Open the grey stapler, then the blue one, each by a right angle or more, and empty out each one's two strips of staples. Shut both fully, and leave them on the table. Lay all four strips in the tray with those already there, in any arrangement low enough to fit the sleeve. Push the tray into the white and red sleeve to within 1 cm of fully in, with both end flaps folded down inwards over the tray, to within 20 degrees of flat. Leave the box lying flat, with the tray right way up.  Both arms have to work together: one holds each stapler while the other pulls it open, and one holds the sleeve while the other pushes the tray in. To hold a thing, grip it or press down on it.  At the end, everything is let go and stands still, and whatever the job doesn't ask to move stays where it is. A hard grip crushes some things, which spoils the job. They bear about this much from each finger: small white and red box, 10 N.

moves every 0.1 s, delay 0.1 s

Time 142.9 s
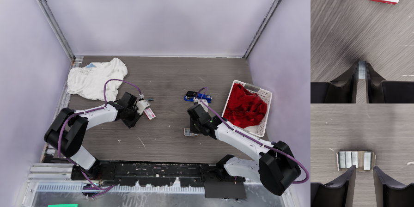C560 R547725346501585553600500499029 L466736356531591526564500423011

R503498496
R502499497
R502499497
R502498498
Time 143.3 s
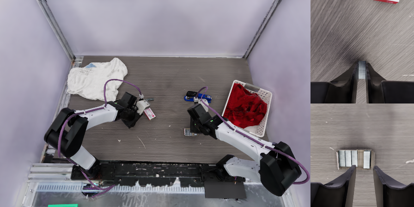C560 R547725346501585553600500499029 L466736355531592526564500423011

R501498498
hold
hold
hold
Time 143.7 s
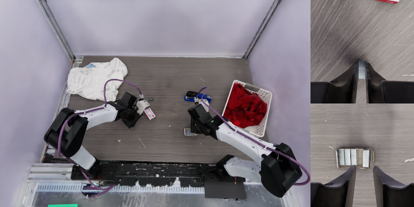C560 R548724345501585553600500499029 L466736355530592526564500423011

hold
hold
R495495510501505513500 L501486500499500499500
R489489519502509525500 L502473501498499499500
R484484528503513537500 L512466509492494490500
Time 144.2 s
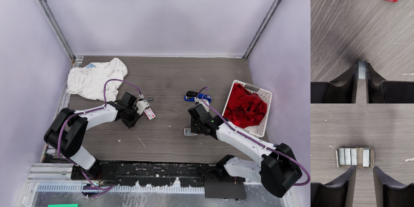C560 R548724346499585552600503496029 L465736354529592524564500423011

R476481531505512543500 L527460523488489479500
R470481531505510545500 L537463530483484470500
R468483529505509546500 L541473527478483466500
R468483528505509547500 L544479520474483465500
